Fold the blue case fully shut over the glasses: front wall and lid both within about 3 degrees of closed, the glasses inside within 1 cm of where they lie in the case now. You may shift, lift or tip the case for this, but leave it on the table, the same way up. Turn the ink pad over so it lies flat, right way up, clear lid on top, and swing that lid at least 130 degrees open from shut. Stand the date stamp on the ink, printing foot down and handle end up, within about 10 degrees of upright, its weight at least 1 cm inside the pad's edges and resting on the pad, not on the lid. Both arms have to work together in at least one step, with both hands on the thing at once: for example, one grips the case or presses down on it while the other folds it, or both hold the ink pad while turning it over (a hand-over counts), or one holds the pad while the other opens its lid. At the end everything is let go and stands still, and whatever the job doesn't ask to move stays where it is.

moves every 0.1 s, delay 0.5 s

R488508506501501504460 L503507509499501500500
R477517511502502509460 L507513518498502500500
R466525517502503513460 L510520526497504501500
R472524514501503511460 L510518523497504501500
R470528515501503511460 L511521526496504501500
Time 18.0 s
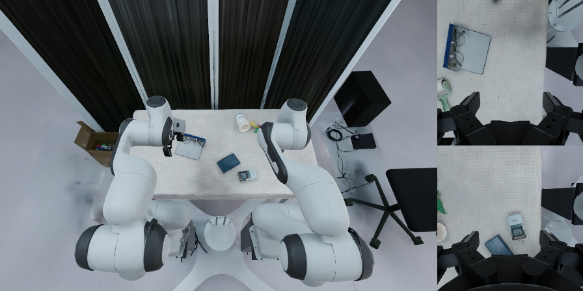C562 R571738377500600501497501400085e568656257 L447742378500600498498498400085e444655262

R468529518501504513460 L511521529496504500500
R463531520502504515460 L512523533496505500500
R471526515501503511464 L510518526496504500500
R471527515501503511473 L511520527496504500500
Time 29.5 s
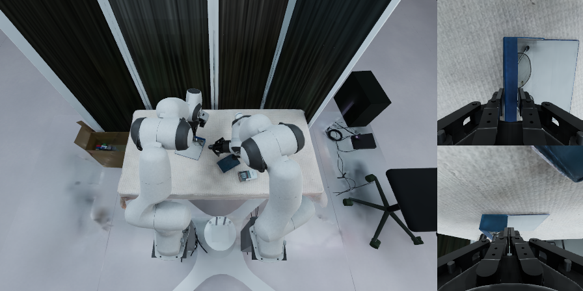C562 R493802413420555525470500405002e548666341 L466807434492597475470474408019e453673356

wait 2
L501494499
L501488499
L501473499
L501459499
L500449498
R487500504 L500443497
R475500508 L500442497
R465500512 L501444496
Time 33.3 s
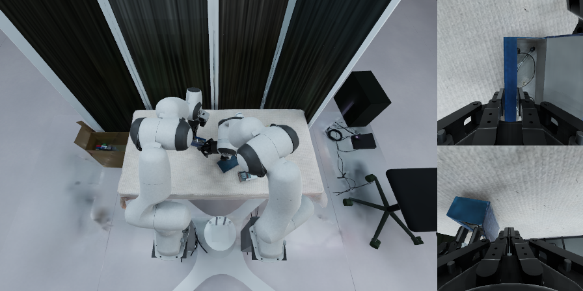C562 R476799409421556525469499405002e544665338 L467806432494596472470472409018e452673356

R497506506 L496505505503500502507
R497506505 L496504503502500502500
R498506503 L497502501
R499504502
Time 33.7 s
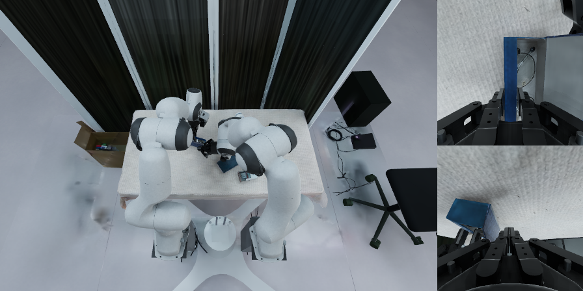C562 R476801409421556525469499405002e543666339 L467806432494596473470472409021e453673356

hold
hold
R500497499
R500497499
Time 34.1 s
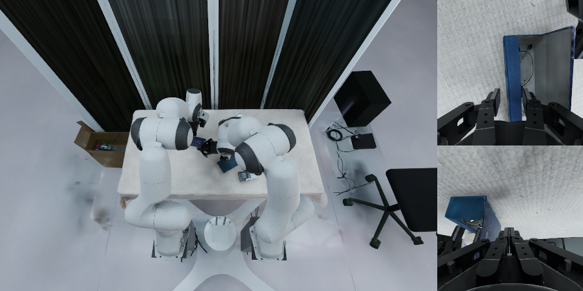C562 R475802411420555526469500405002e542667340 L467808434493596475470474408032e453674357

R500497498 L501488502
R500498498 L502477504
R500498498 L505465513
R500498498 L507455519
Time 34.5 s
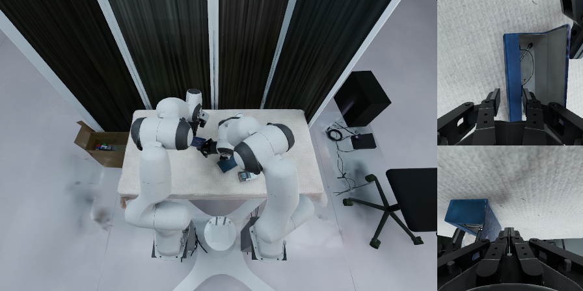C562 R475803411420555526470500405002e542668342 L466808434492597475470474408032e453674357

R500498498 L508453520
R502493502 L510453522
R503488505 L511455522
R504484508 L511458523497499500500
R504486507 L509469516497499500500
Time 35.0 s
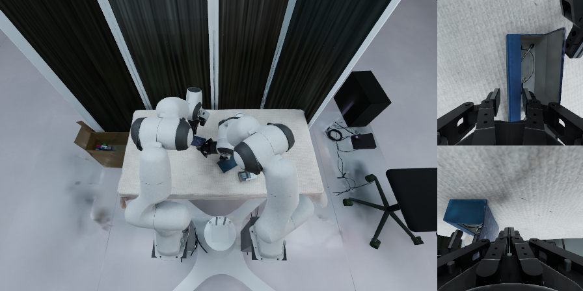C562 R475803411420555526470500405002e542668342 L467804437492597477470475408032e453673356

R507487511 L506481509497499499500
R509488515497499499499 L504493502496499499500
R510493519497499499499 L503499498496500499500
R510496522497499499499 L502501497496500499500
